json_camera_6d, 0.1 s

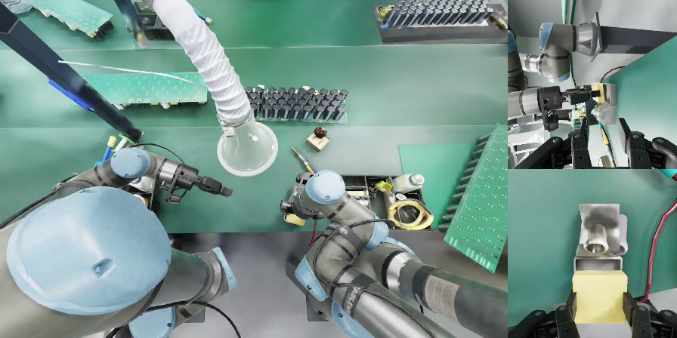R 153 162 732, -1 39 92, 97 22 -9, 57. L -89 80 690, 91 38 19, -29 23 93, 40. Camera 807, 0 -34 -94
{"right": {"position": [0.153, 0.162, 0.732], "rotation": [0.238, -0.893, 0.382, 0.971, 0.221, -0.086], "gripper": 0.057}, "left": {"position": [-0.089, 0.080, 0.690], "rotation": [-0.303, 0.897, -0.320, -0.293, 0.232, 0.928], "gripper": 0.040}}

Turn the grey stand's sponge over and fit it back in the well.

{"right": {"position": [0.154, 0.161, 0.751], "rotation": [0.238, -0.878, 0.415, 0.971, 0.221, -0.088], "gripper": 0.057}, "left": {"position": [-0.089, 0.080, 0.690], "rotation": [-0.302, 0.897, -0.321, -0.294, 0.233, 0.927], "gripper": 0.040}}
